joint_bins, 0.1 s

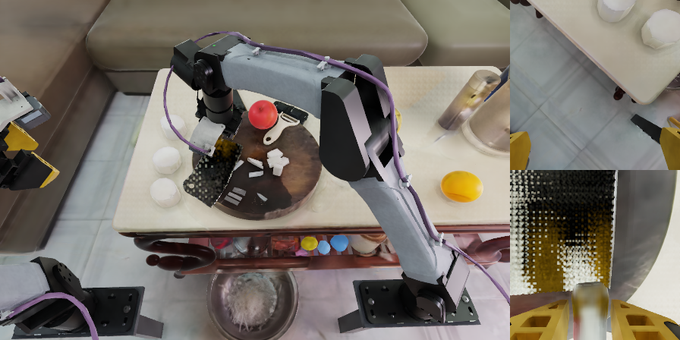R joints 48 139 128 -63 11 -109, 384 63 72, 31 7 -95, 39 90 19, 23. L joints 34 74 65 -75 28 78, 225 371 173, 34 -34 -88, -71 -70 0, 85. Camera -77 -4 549, 58 -2 -82, -3 -100 1

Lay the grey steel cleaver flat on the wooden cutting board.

128 127 126 129 129 128 0 128 128 128 128 128 128 235
